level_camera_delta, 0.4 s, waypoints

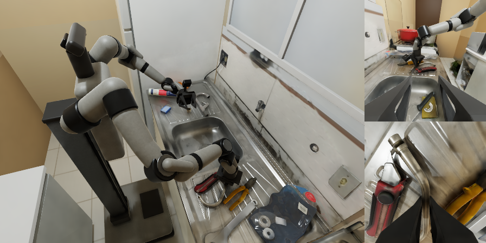R 208 836 444, 1 100 0, 90 0 -44, 12. L 45 642 774, 31 0 -95, -95 -8 -31, 45. Camera 854, 0 70 72, 100 0 0

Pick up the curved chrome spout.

R489403525517495499488 L500500500500500500499
